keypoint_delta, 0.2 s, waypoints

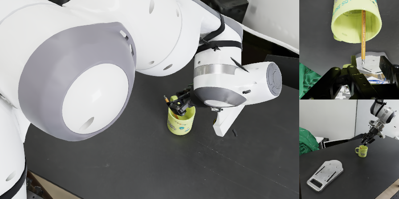R 77 724 507, -51 77 39, -62 -1 -79, 43. Camera 876, 0 82 58, 100 0 0

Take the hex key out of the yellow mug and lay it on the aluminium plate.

R485526513507504500502505492
